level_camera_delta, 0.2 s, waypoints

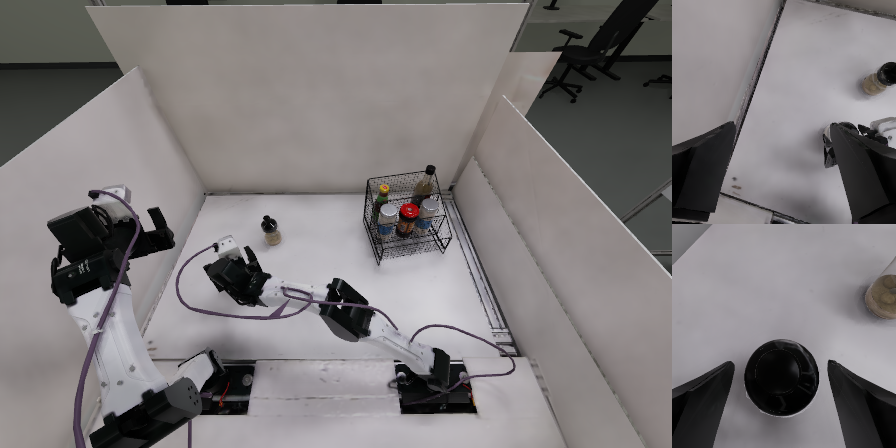R -337 757 435, -46 42 78, 86 -1 51, 89. L -466 512 381, -25 46 85, 96 0 28, 92. Camera 850, -1 77 63, 100 1 0

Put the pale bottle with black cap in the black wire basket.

R500499502500498500502 L501500500500499500500
